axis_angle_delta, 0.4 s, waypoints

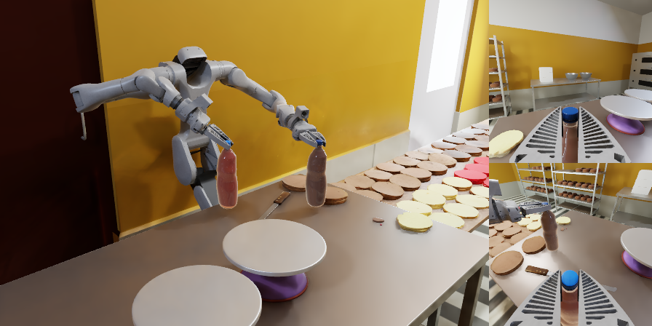R 427 -149 298, 64 46 -61, 57 -82 -1, 29. L 648 135 293, 91 -40 -10, -40 -92 0, 28. Camera 1669 -1187 812, -70 63 -34, 67 74 0

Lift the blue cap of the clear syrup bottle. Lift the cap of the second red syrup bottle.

right position: 0.4 -0.1 1.0; rotation: 0.05 -0.92 -0.39 0.9; gripper: 0.0
left position: 0.1 0.0 1.6; rotation: -0.24 -0.97 -0.03 1.2; gripper: 0.0
